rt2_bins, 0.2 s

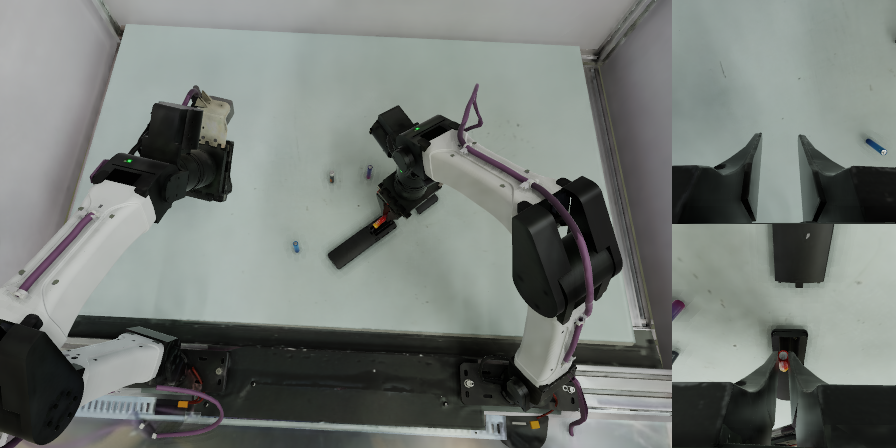R 308 -77 41, 9 -5 -99, -76 -65 -4, 9. L 313 240 126, 57 -12 -81, -20 -98 0, 33. Camera -27 21 821, 36 1 -93, 5 -100 1

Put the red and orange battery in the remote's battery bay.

0 127 127 126 126 129 128 255 128 128 128 128 128 128 161
